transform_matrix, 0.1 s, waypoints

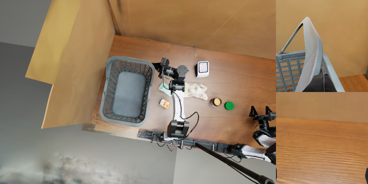R 331 -381 123, 97 15 -17, 15 -99 -1, 98. L 442 445 372, 20 98 0, 98 -20 -2, 0. Camera 129 475 1315, 14 2 -99, 16 -99 0
right matrix: 0.169 0.145 0.975 0.331 0.014 -0.989 0.145 -0.381 0.986 -0.011 -0.169 0.123; gripper: 0.098
left matrix: 0.020 0.979 0.202 0.442 -0.001 -0.202 0.979 0.445 1.000 -0.020 -0.004 0.372; gripper: 0.000

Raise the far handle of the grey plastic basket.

right matrix: 0.170 0.146 0.975 0.331 0.008 -0.989 0.147 -0.381 0.985 -0.017 -0.169 0.123; gripper: 0.099
left matrix: 0.017 0.983 0.184 0.347 0.006 -0.184 0.983 0.448 1.000 -0.015 -0.009 0.417
